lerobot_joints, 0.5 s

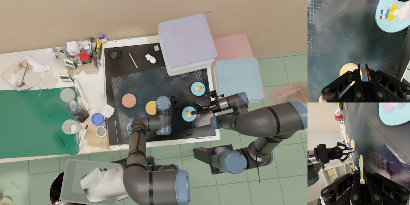R joints -87 -115 -148 -12 156 2, 310 -120 64, -9 91 -40, -11 -41 -91, 11. L joints -97 -93 -137 -40 90 71, 356 73 38, 0 0 -100, -98 -20 0, 21. Camera 177 140 1418, 17 -2 -98, -16 -99 -1
{"right_j1.pos": -87.0, "right_j2.pos": -114.7, "right_j3.pos": -148.2, "right_j4.pos": -12.3, "right_j5.pos": 156.2, "right_j6.pos": 2.4, "right_grip.pos": 12, "left_j1.pos": -97.0, "left_j2.pos": -93.2, "left_j3.pos": -137.0, "left_j4.pos": -39.8, "left_j5.pos": 90.3, "left_j6.pos": 71.2, "left_grip.pos": 24}

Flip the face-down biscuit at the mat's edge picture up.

{"right_j1.pos": -80.1, "right_j2.pos": -121.2, "right_j3.pos": -149.2, "right_j4.pos": 7.7, "right_j5.pos": 156.5, "right_j6.pos": 14.4, "right_grip.pos": 11, "left_j1.pos": -90.8, "left_j2.pos": -91.8, "left_j3.pos": -138.5, "left_j4.pos": -39.6, "left_j5.pos": 90.3, "left_j6.pos": 75.8, "left_grip.pos": 24}
